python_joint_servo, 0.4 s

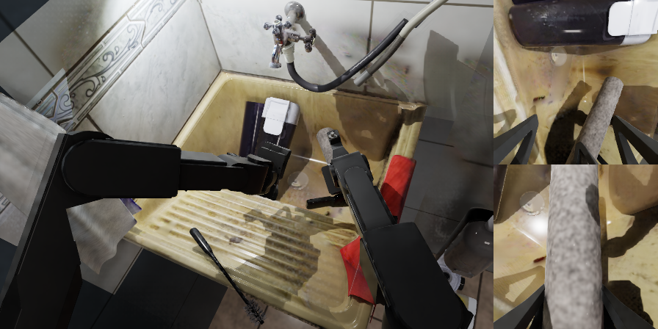R joints -82 14 95 -48 -82 0 56, 670 -83 213, 39 16 -91, 58 -81 11, 47. L joints -67 -178 30 76 -104 4 30, 614 69 265, 62 3 -79, 79 -8 61, 79. Camera 211 -217 986, 44 41 -80, 43 -88 -21
right.servo_j([-1.423, 0.246, 1.652, -0.842, -1.434, -0.007, 0.970])
right.gripper.move(0.047)
left.servo_j([-1.174, -3.105, 0.524, 1.331, -1.810, 0.066, 0.526])
left.gripper.move(0.079)

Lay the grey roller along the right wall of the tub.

right.servo_j([-1.385, 0.179, 1.679, -0.801, -1.436, -0.261, 1.052])
right.gripper.move(0.002)
left.gripper.move(0.080)
